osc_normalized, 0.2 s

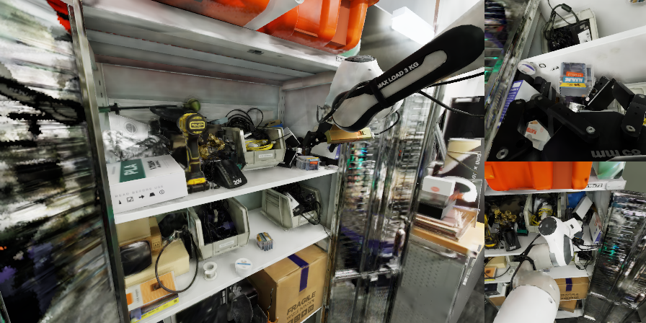R 670 -154 406, 52 -27 -81, 36 93 -9, 88. Camera 166 448 529, 86 -46 -22, -47 -88 1

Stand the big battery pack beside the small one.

[0.023, -0.008, -0.002, 0.004, -0.001, 0.001, -1.00]
